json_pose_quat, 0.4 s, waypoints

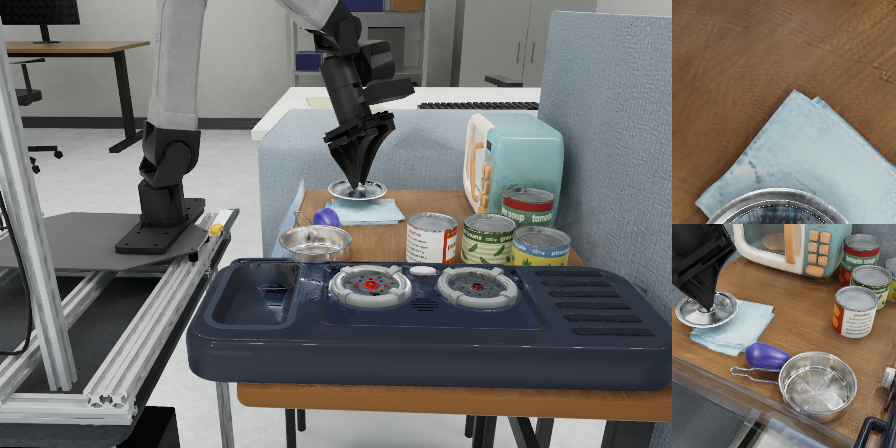R 281 158 44, 35 -29 -89, -65 -76 -1, 14. Camera 307 -750 329, -6 93 -37, 100 7 0
{"arm": {"position": [0.281, 0.158, 0.044], "rotation": [0.078, 0.912, -0.336, 0.222], "gripper": 0.014}}

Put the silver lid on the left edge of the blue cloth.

{"arm": {"position": [0.276, 0.156, 0.029], "rotation": [0.090, 0.913, -0.329, 0.222], "gripper": 0.000}}
